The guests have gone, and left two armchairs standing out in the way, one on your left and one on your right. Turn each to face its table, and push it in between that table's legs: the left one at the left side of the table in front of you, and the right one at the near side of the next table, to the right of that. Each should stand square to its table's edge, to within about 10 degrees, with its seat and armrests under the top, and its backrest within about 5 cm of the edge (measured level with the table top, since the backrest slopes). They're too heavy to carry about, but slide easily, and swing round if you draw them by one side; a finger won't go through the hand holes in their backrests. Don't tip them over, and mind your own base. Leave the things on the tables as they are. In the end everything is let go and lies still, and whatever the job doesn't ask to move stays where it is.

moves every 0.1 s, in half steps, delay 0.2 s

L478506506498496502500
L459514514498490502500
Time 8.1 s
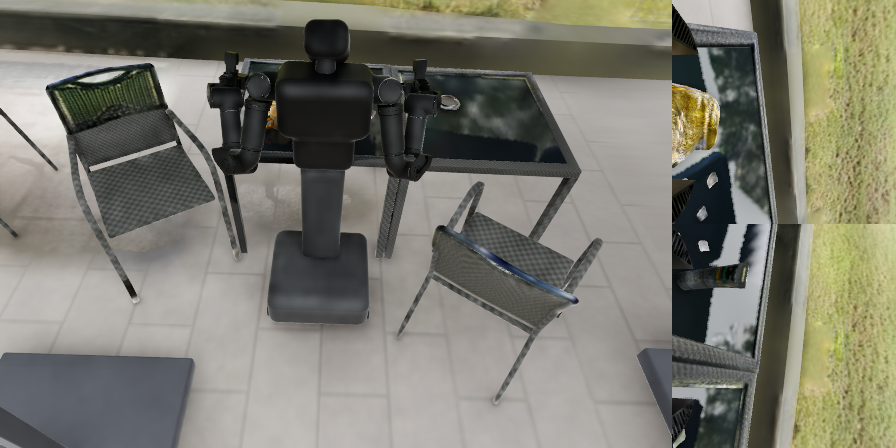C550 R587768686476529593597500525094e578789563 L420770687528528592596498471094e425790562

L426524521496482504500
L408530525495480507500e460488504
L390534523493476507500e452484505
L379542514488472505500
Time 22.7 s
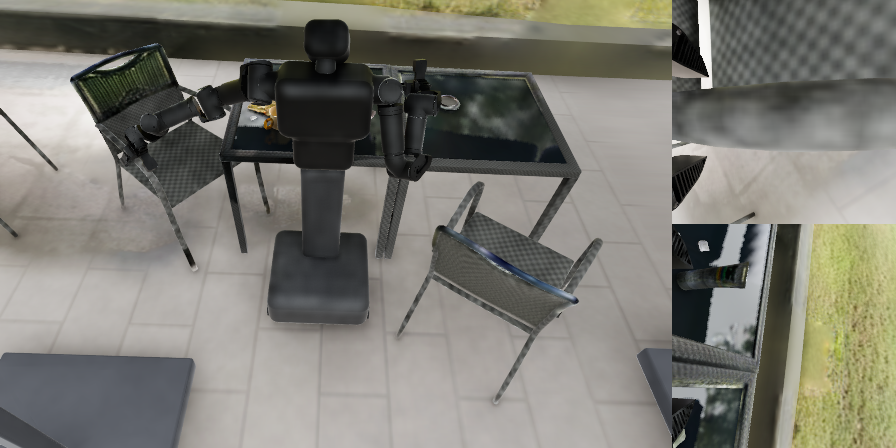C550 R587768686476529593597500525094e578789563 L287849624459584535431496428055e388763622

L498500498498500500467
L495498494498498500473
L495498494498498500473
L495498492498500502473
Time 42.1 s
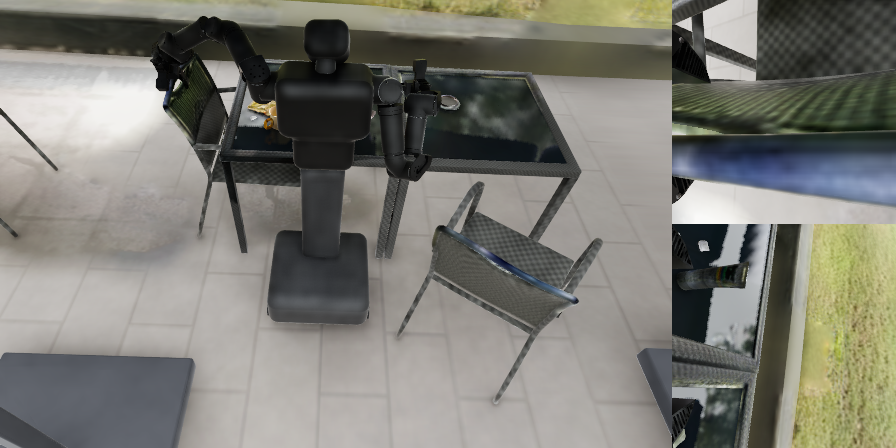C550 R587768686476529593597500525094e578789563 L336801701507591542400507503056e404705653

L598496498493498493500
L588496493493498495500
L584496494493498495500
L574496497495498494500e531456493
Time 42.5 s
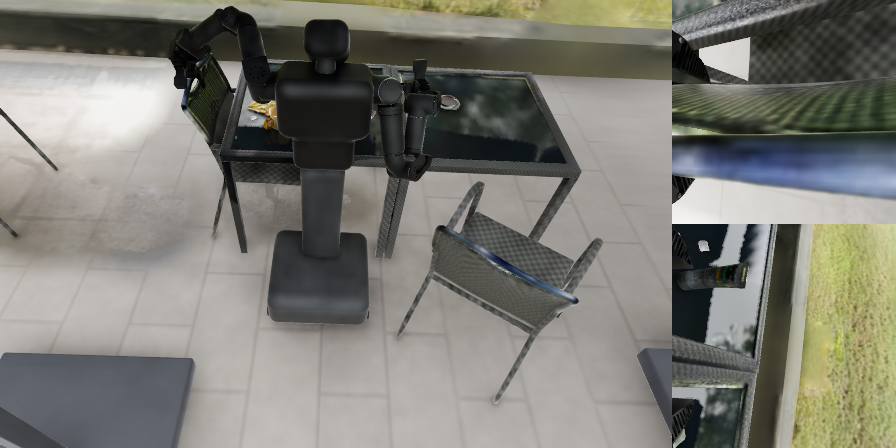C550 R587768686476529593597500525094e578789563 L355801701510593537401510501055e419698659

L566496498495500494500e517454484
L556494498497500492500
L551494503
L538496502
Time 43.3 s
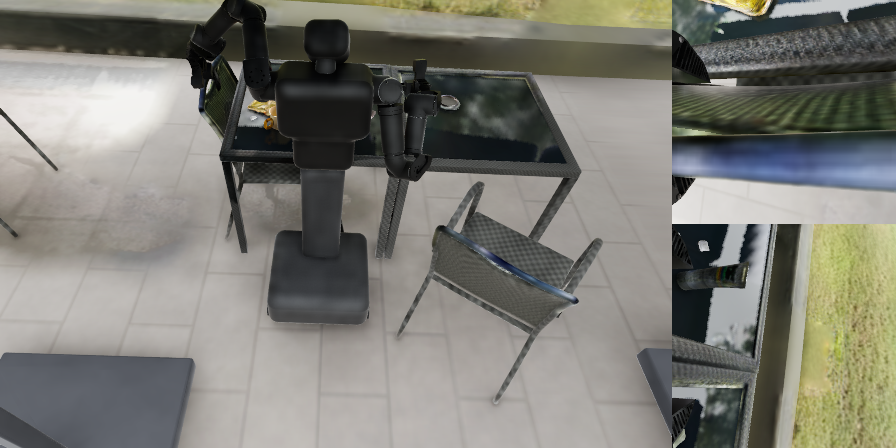C550 R587768686476529593597500525094e578789563 L371801698510595531401511497056e426687656

L513496509
L513496509e495494494
L513496509e495494494
L513496511
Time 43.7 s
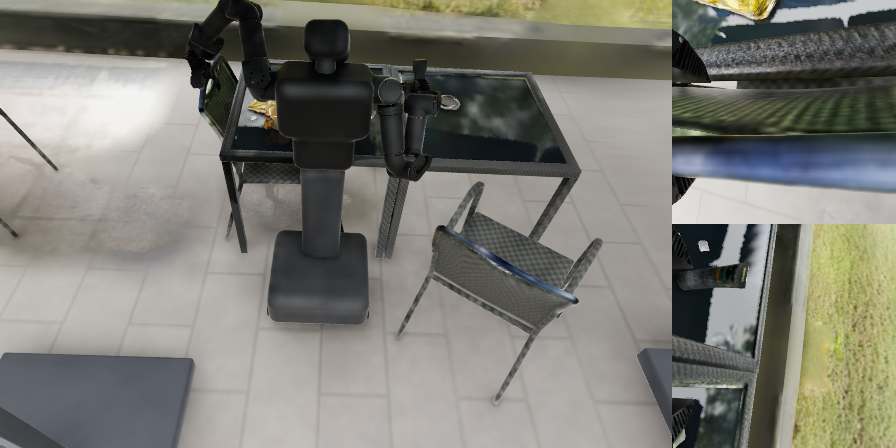C550 R587768686476529593597500525094e578789563 L371801698512594531401513497056e423686654

L513496509
L513496509
L513496509
L513496509
L513496509
L513496511
L513496511
L513496509
L500498504504502498538
L486500501504502498538
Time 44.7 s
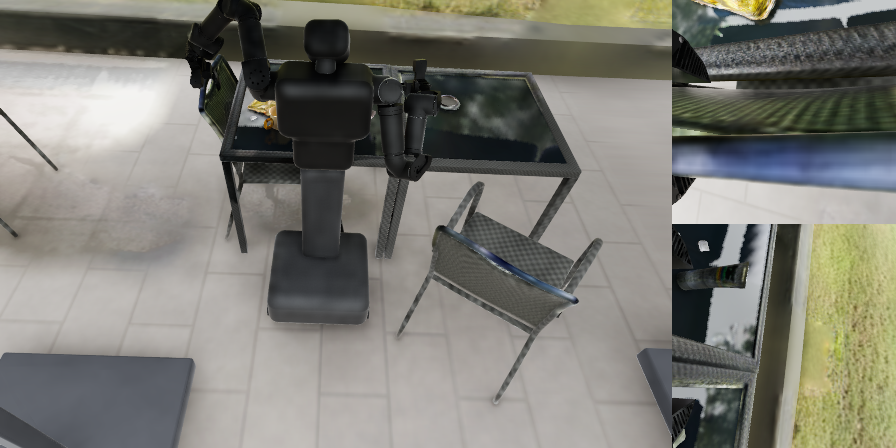C550 R587768686476529593597500525094e578789563 L371801698512595530401514497056e422686654

L483482496502502500529
L489466495500500500512e486472475
L496440496e492454465
L496420498
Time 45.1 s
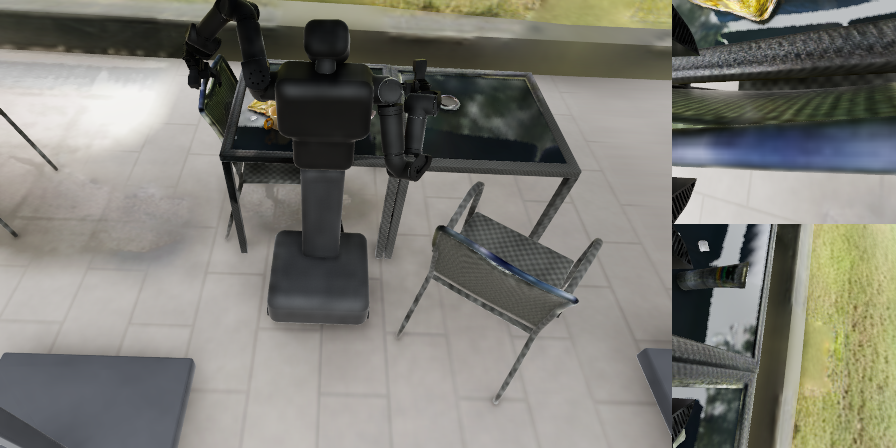C550 R587768686476529593597500525094e578789563 L369799697514594531401515499093e420685653

L494416497
L493420493
L493432495e500460464
L494444497e492464463
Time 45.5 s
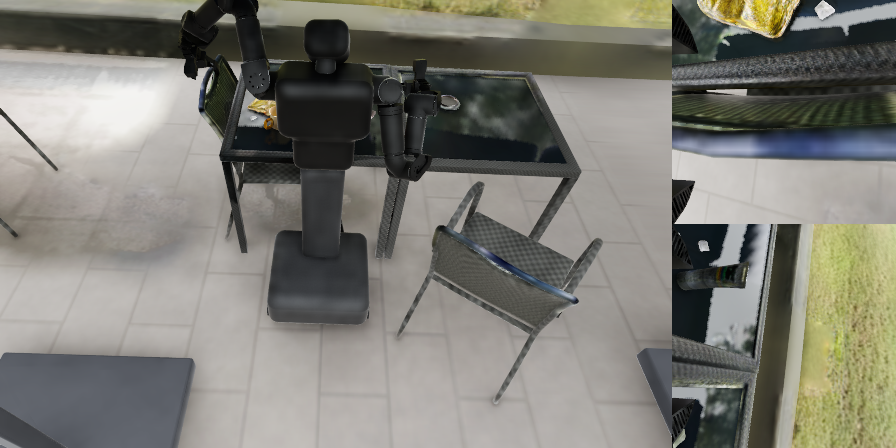C550 R587768686476529593597500525094e578789563 L369785696515594531401516498095e421676647

L498456502
L500466502
L498482500
L496492500e491492487
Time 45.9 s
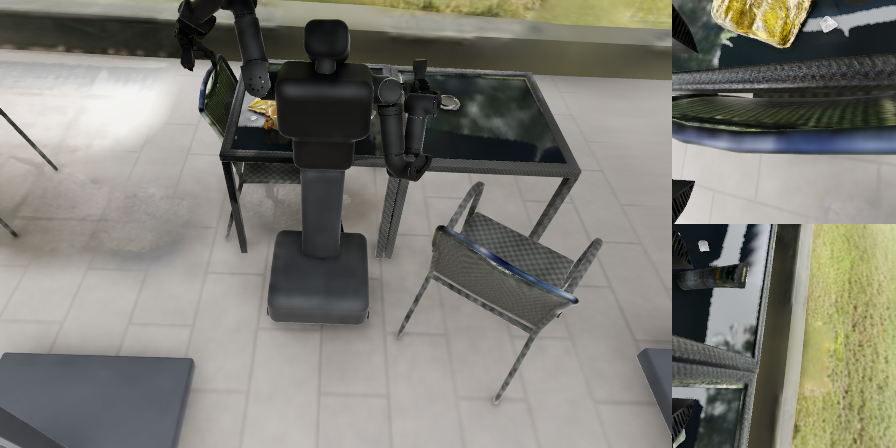C550 R587768686476529593597500525094e578789563 L368775695514594532401516498095e421671641

Le489494489
L500496504
hold
hold
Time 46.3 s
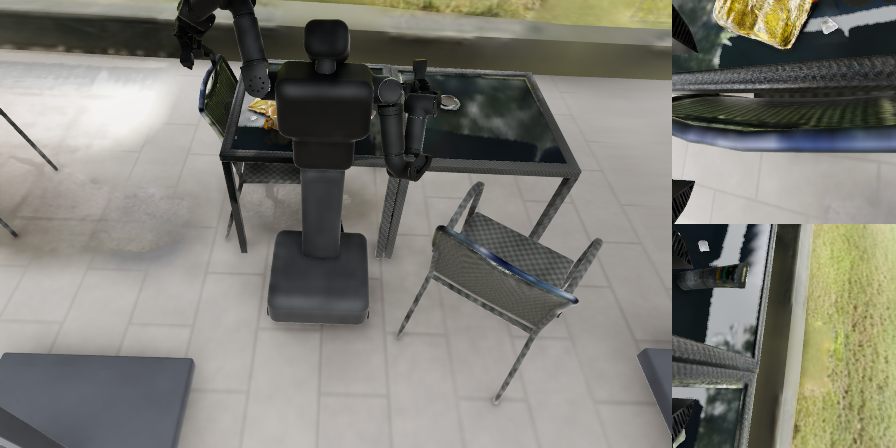C550 R587768686476529593597500525094e579789563 L368773695514594532401516498095e420670640

hold
R519496486495500494500
R538492474493498491500
R566484455488500483500
R586484439482500480500e577448462
R599480422478502478500e581428448
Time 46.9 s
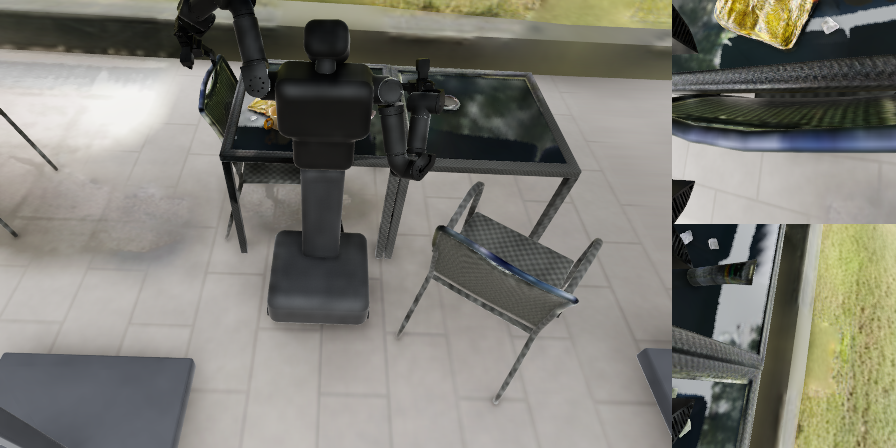C550 R591767682476533591596497527094e584787561 L368773695514594532401515498095e420670640

R608486411474504476500
R603490401470506479500
R596496396468508481500
R588502391466510483500
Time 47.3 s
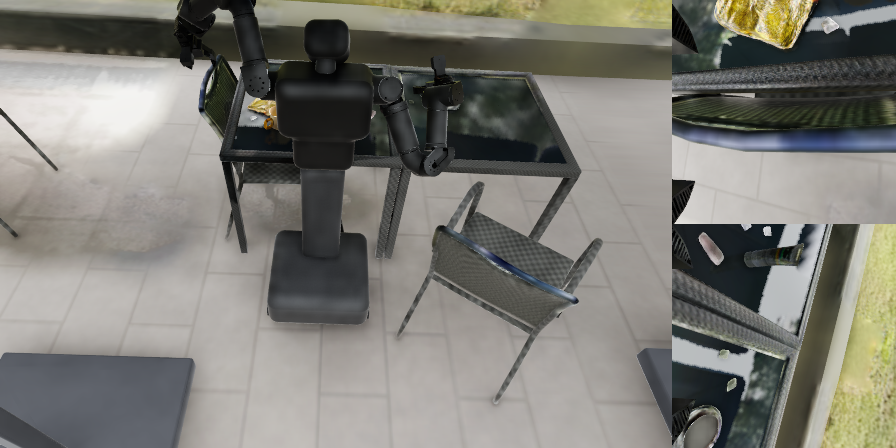C550 R610764666481551584595488529094e597773551 L368773695514594532401515498095e420670640

R581508387462510486500
R573516382461512490500
R564522379461516492500
R554532376461520496500
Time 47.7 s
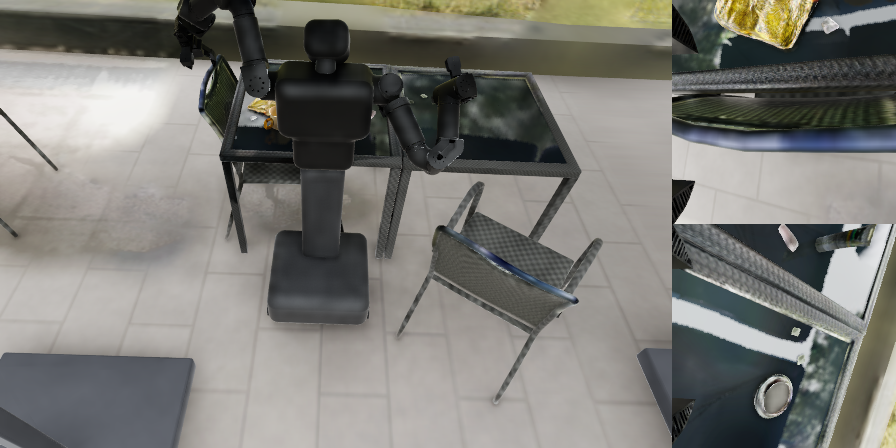C550 R627765643492572569595485527094e599756537 L368773695514594532401515498095e420670640

R546538375462520500500
R536548376462522504500
R530556374462524506500
R518566380465524510500
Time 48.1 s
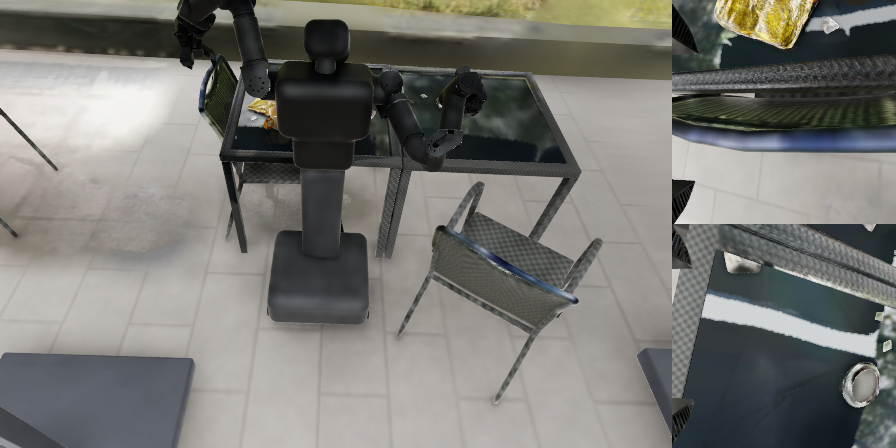C550 R637772618502588547598489517094e593739526 L368773695514594532401515498095e420670640

R513570382467526511500
R507576385469528513500
R501582385471530515500
R495588392473530515500
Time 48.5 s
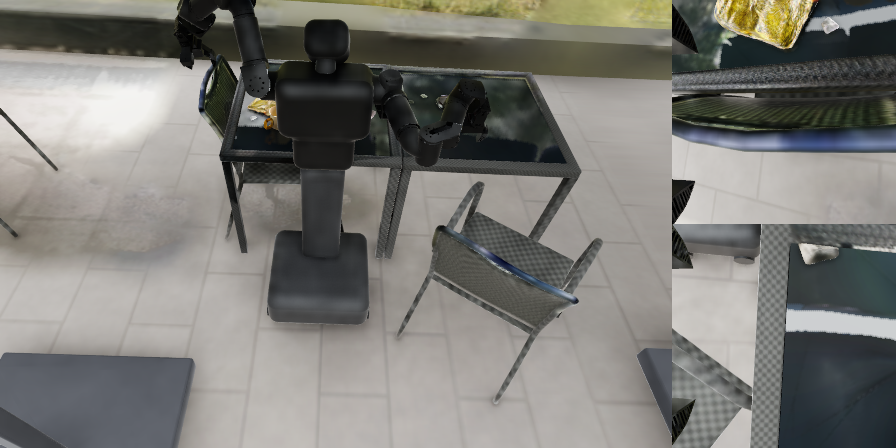C550 R641786594502597523600497501094e586728521 L368773695514594532401515498095e420670640

R492590394474530517500
R486594401476530518500e513494505
R484596403477530516500
R479600408479530516500
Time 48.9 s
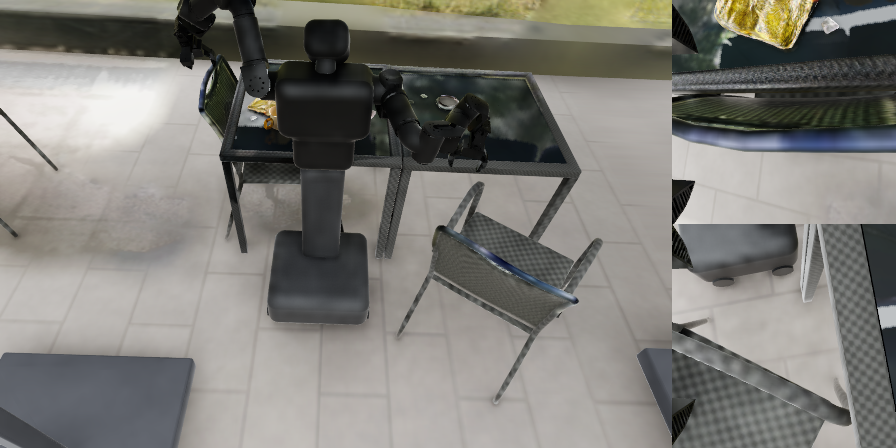C550 R641804572495600505598506479094e585725521 L368773695514594532401515498095e420670640

R477602412479532516500
R479590428483526516500
R482576441487522513500
R486556457491516509500
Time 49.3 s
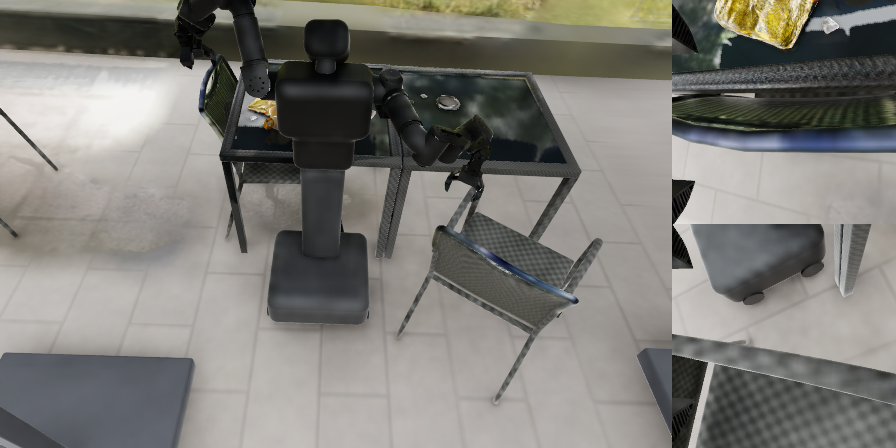C550 R637823553483598492589512457094e588730522 L368773695514594532401515498095e420670640

R489542469495512507500
R496522484498506502500e511500505
R500508496e508492503
hold
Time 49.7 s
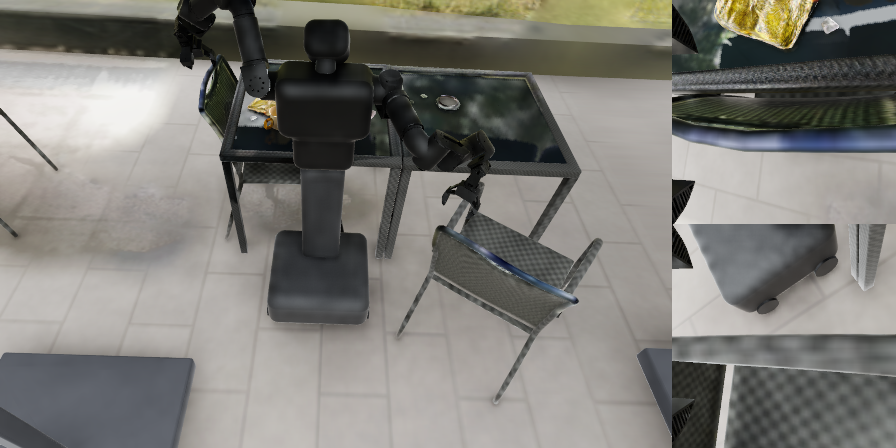C550 R634834545476597489583514447094e589735524 L368773695514594532401515498095e420670640

hold
hold
R504526500498500500478
R504552500498500500478
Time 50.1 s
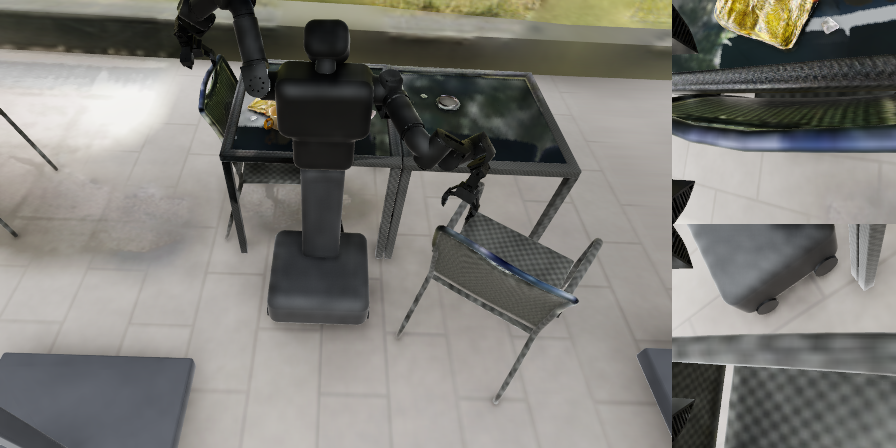C550 R634835544476597489583514446094e590735524 L368773695514594532401515498095e420670640

R496568502500500502481
R496568500502500502490
R496566502
R496566500
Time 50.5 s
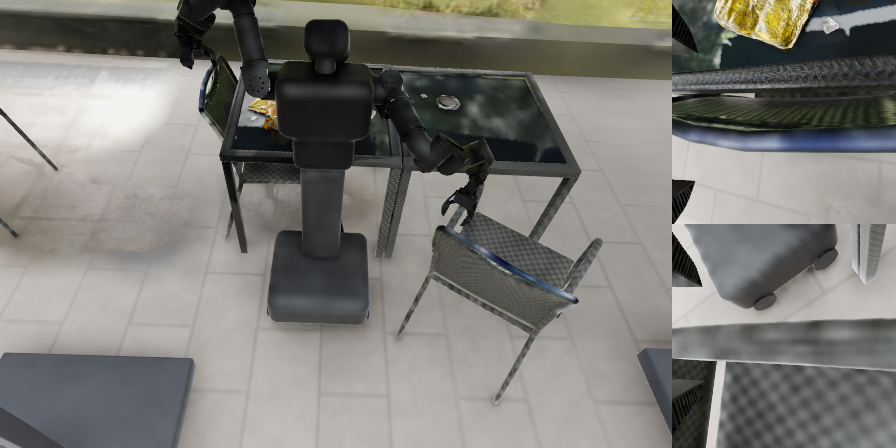C550 R635845544477597488583514446073e592740526 L368773695514594532401515498095e420670640

R496540502500500500460
R498514502500502500460e509502505
R500502500500500500460e508494501
R500498498498500500478
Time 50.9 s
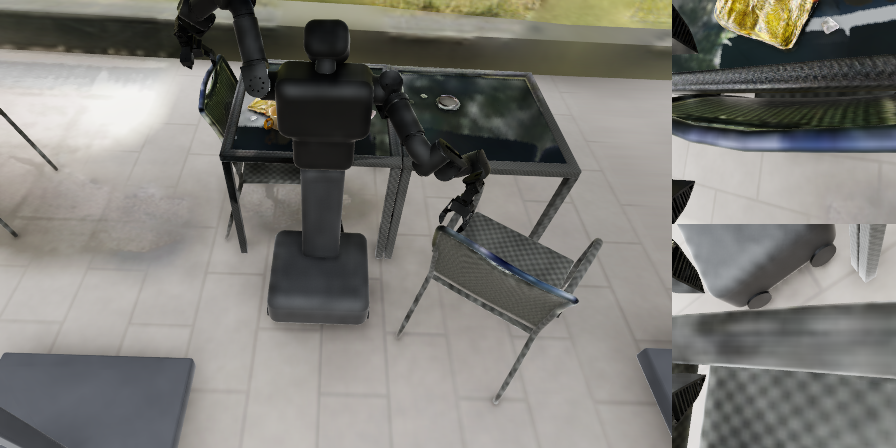C550 R635855545477597489583514446055e592746528 L368773695514594532401515498095e420670640

R492500503500500502490
R492502505502500504495
R493502507
R492502505
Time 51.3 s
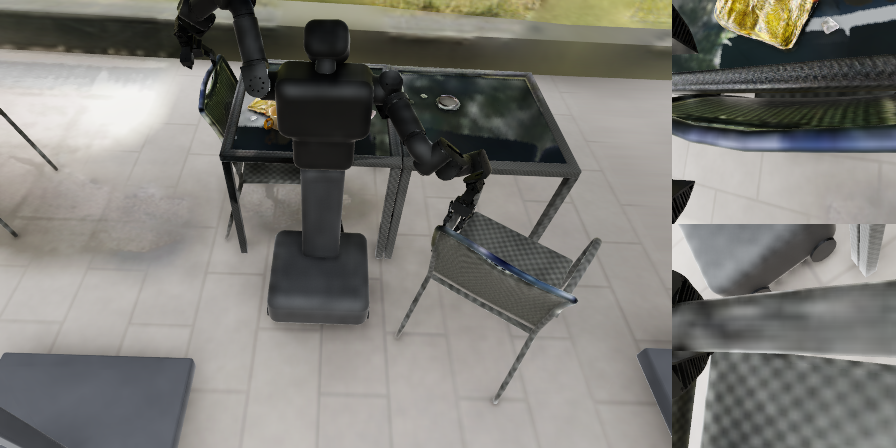C550 R636854544478597488583513446027e593746528 L368773695514594532401515498095e420670640

R494502505
R488500505500500502507
R484500506
R478498506
R478496500
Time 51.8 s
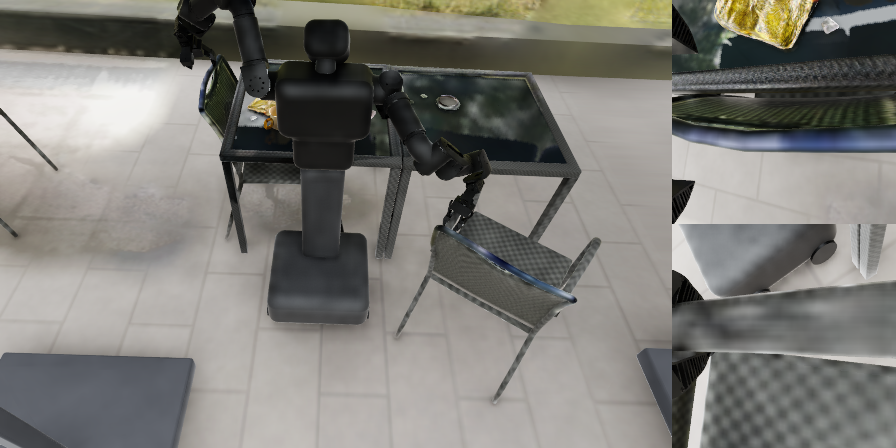C550 R635854544477597488583514447027e593745528 L368773695514594532401515498095e420670640

R470494499500498502500
R468492497
R461492496496496500500
R457492496e487480487
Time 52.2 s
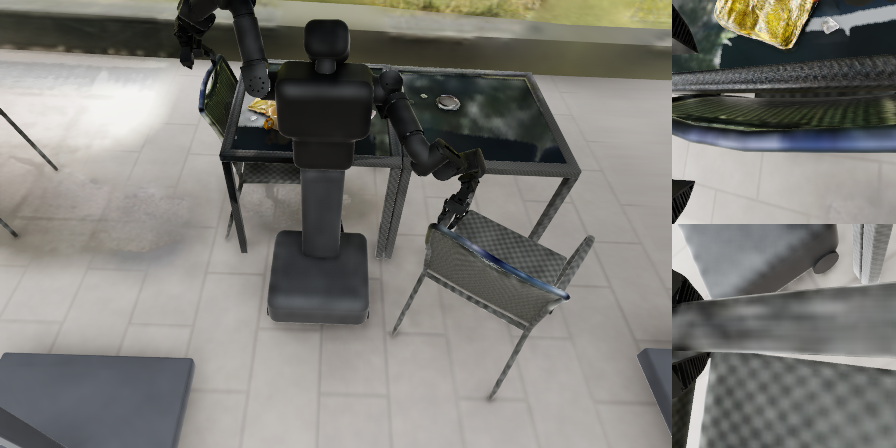C550 R629854546475596489584515448027e590745527 L368773695514594532401515498095e420670640

R451494493496494500500e484476485
R444494487496494502500
R438496482496494502500
R432496481496492502500
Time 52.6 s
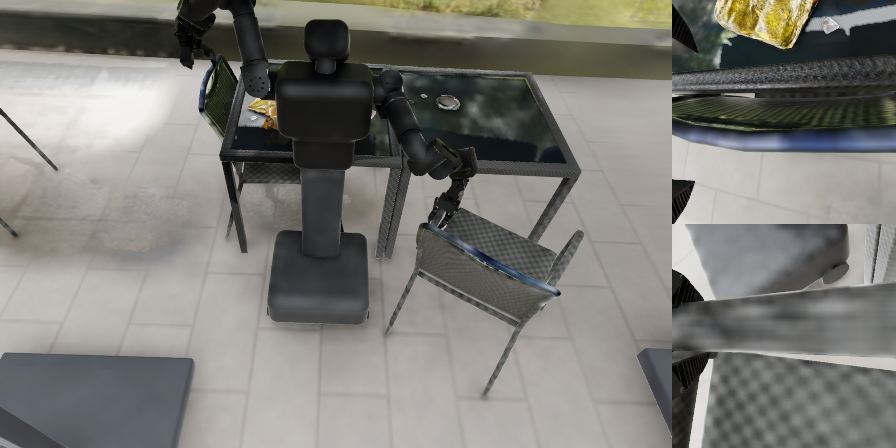C550 R619853547475596487585516450028e586742524 L368773695514594532401515498095e420670640

R429496475496490502500
R427496471496488504500e478456484
R428496465496488504500e487448487
R430496459494488505500
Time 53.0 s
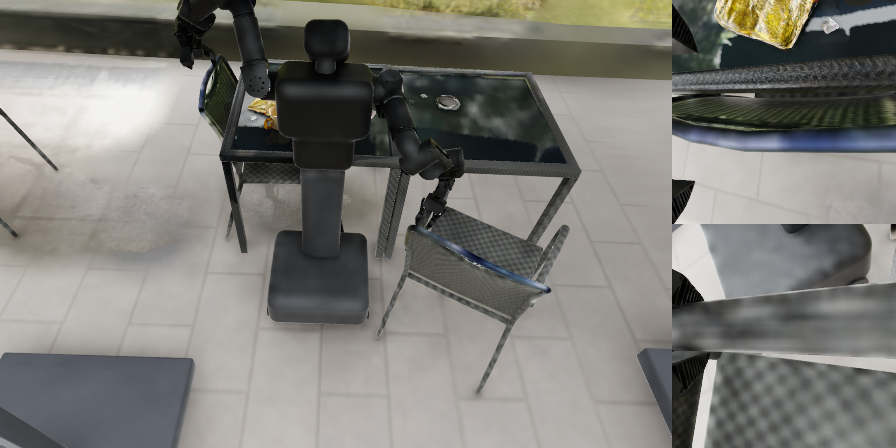C550 R605853544474595485588517456028e579739521 L368773695514594532401515498095e420670640

R440496460494492503500
R450496465496492502500
R465498469496494500500e508464499
R473498474496496500500e518466502
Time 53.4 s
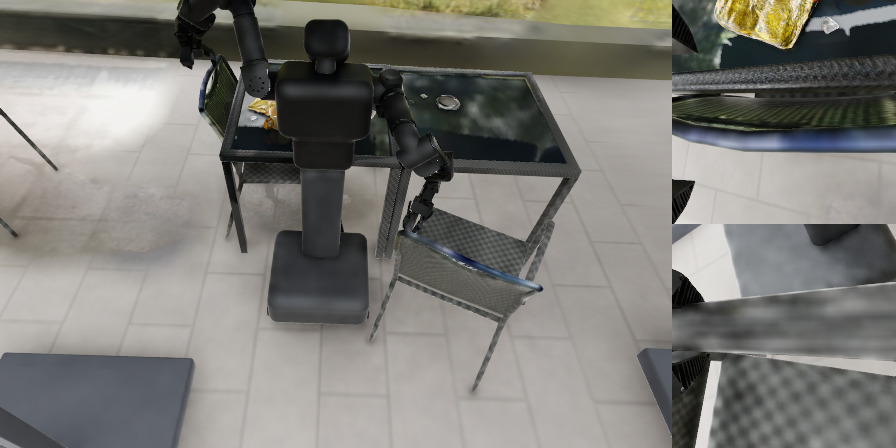C550 R592853539473594481591519463028e576731518 L368773695514594532401515498095e420670640

R486498479496498502540
R496498484496498500540
R507498489498498498540
R511498491498498498532
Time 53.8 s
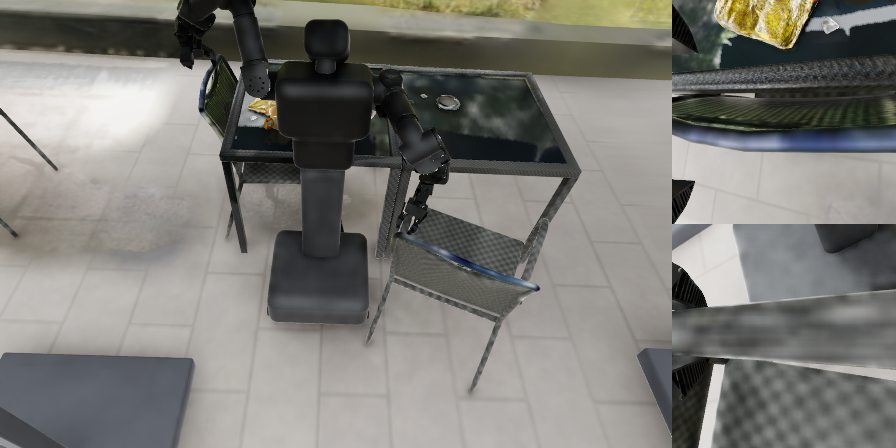C550 R586853536472594480591520465045e577726518 L368773695514594532401515498095e420670640

R513500491498498496520
R513500493498498496511
R510500495
R506500497
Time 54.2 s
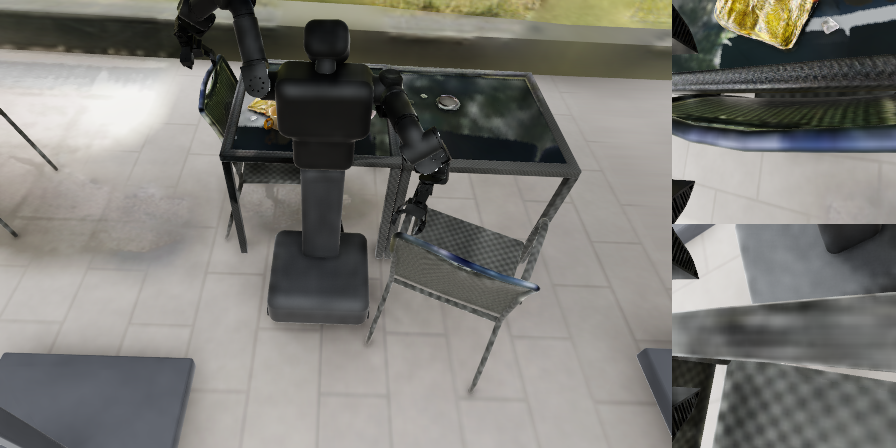C550 R586852536472594479592520465084e578726518 L368773695514594532401515498095e420670640

R506500497
hold
hold
hold
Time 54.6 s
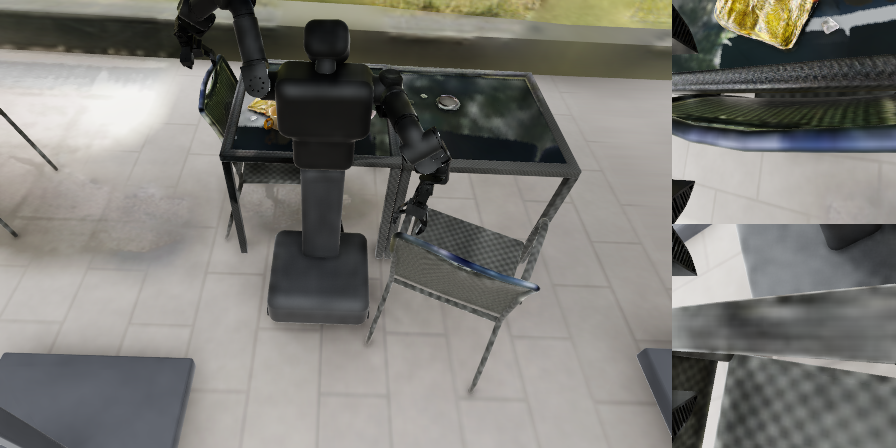C550 R587852535472594479592519465087e578725518 L368773695514594532401515498095e420670640

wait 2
R500476500500500500507
R500452500500500500507
R503418492500502500506
R506394483e497376512
R531392445490476505500e544354540
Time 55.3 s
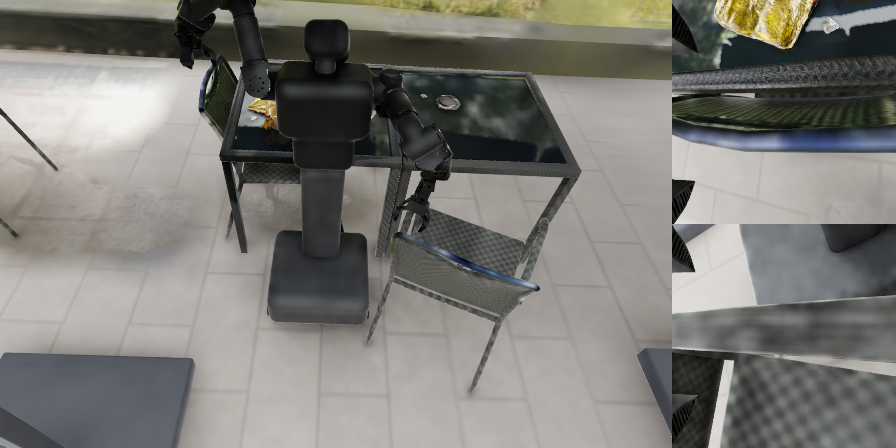C550 R587846535472594479592519465092e578719519 L368773695514594532401515498095e420670640

R549400409479452510500
R552412394477448512500
R553422390481450512500
R557426382481452510500
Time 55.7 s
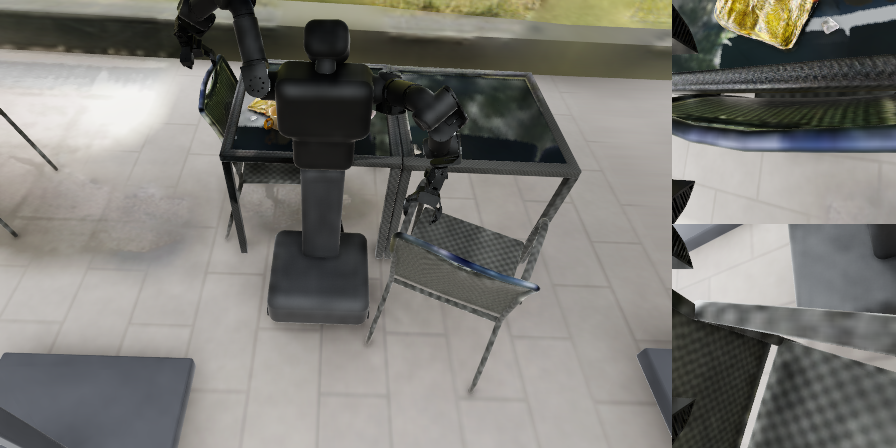C550 R595825524474591467596522484094e584694527 L368773695514594532401515498095e420670640

R555426380481452508500e527432566
R555426384484452506500e516442557
R557424384486452503500
R559424384490452501500
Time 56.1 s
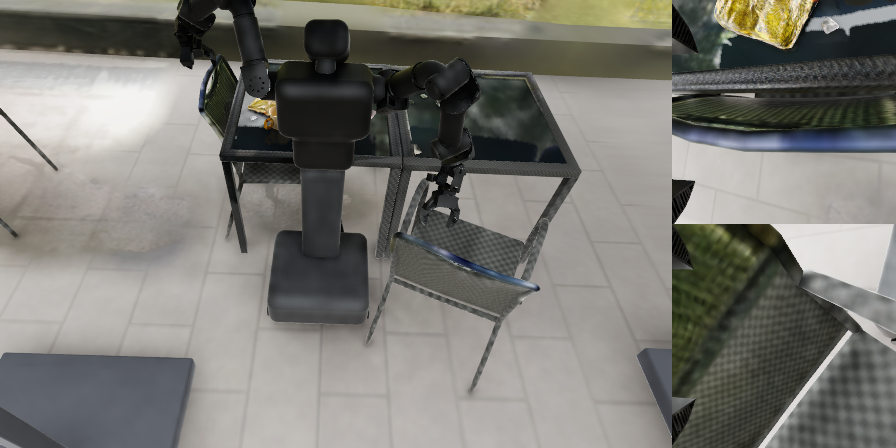C550 R608811502485585449594528519094e591678539 L368773695514594532401515498095e420670640

R559426388494452499500
R561426385500452496500
R561428385505452493500
R565430383511450489500
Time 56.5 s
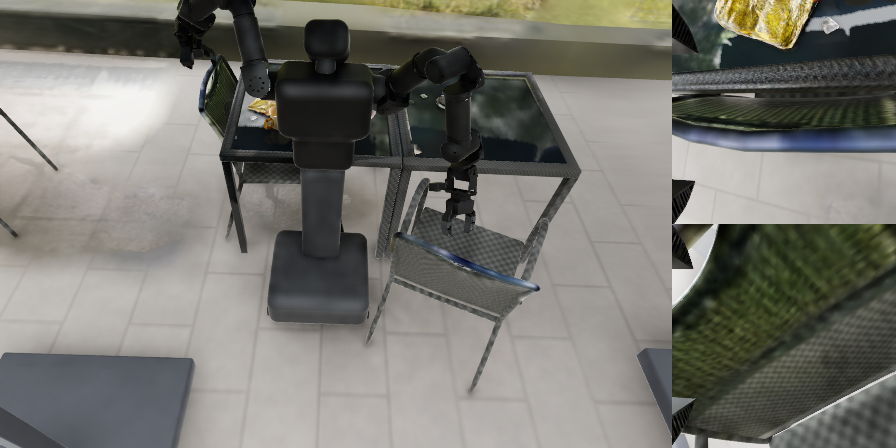C550 R622797480507583444580529552094e590672545 L368773695514594532401515498095e420670640

R565436387519450488500
R551450407521462488500e503552453
R539464424519470488500
R525482451518478494500
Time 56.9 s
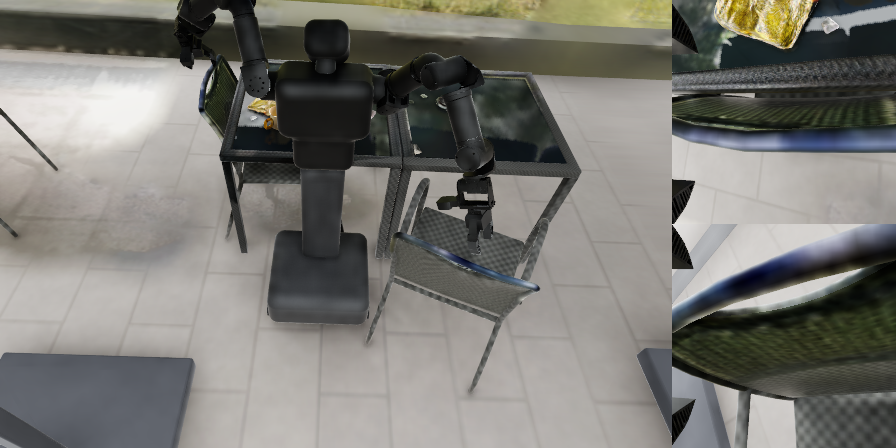C550 R636784460532587463556514582094e588676539 L368773695514594532401515498095e420670640

R518488462514486495500
R512496481506492497500
R499500490
hold
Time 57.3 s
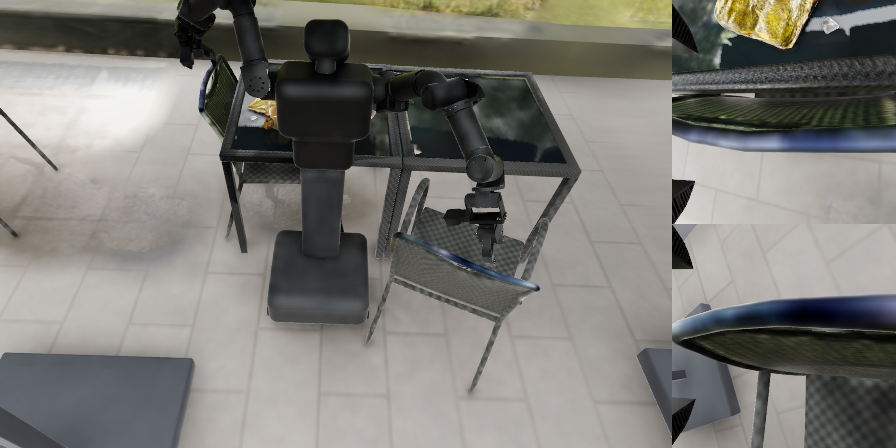C550 R642780451541589479543502590094e589686532 L368773695514594532401515498095e420670640

hold
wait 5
R498528498500500500478
R498554498500500500478
R496568502502500500481
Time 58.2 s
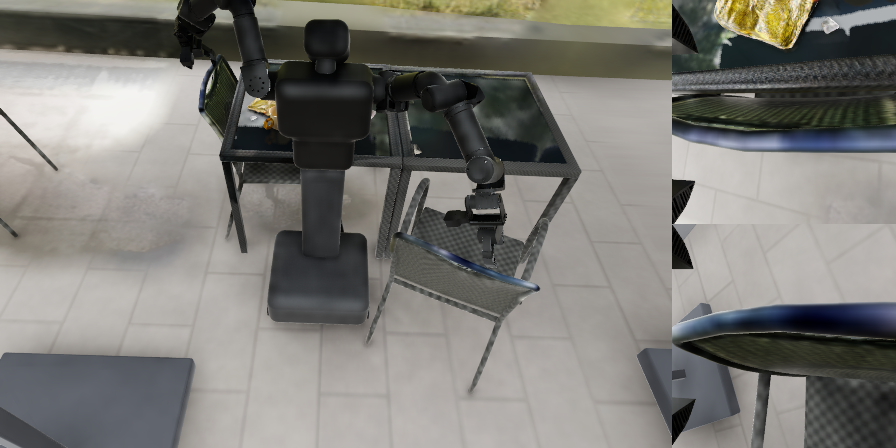C550 R642781450541589479543502590093e589688531 L368773695514594532401515498095e420670640

R498568502502500500491
R498568500
R500566500
R505538508500500500482
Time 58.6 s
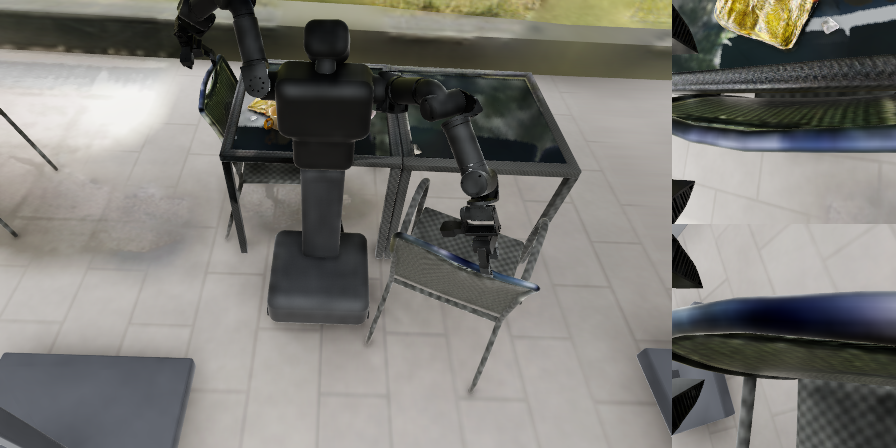C550 R641794450541589480543501590071e589694528 L368773695514594532401515498095e420670640

R512512515500500500482
R520498524500498498485
R527498533500496498494
R537500549
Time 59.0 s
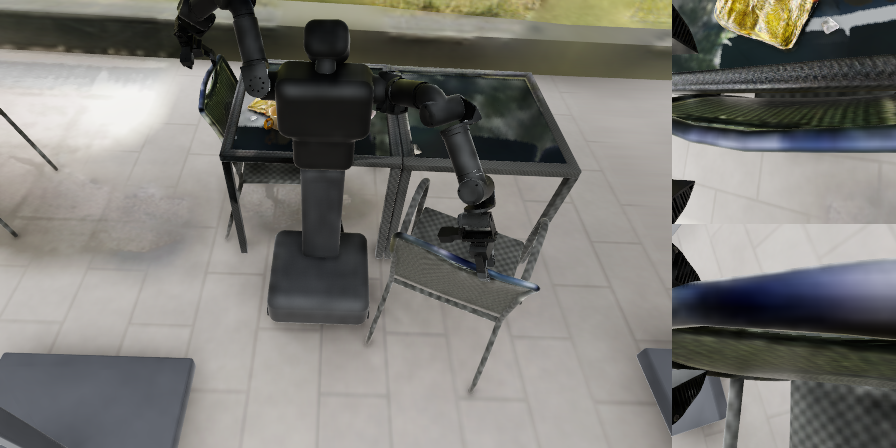C550 R642800451540589479543502590057e589697527 L368773695514594532401515498095e420670640

R548500560504494498500
R557500573506492497500
R562500576504492498500
R571500585504490498500
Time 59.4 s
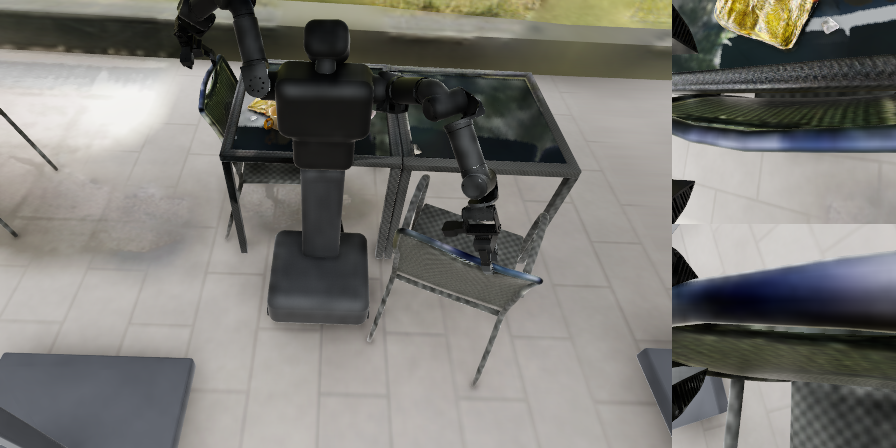C550 R647800459541589480541502591055e592693530 L368773695514594532401515498095e420670640

R575500591504490498500
R580500599506488497500
R580500601506488497500
R576500601504488500500
